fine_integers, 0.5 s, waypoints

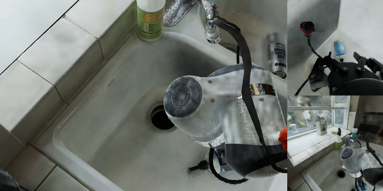R 348 187 -84, -29 -32 -90, -71 71 -3, 88. Camera 362 509 665, 28 -35 -89, -78 -62 0
34847,18692,-8431,10378,-25228,2721,8760

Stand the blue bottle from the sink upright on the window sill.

34636,19085,-14683,12832,-23879,3003,8760
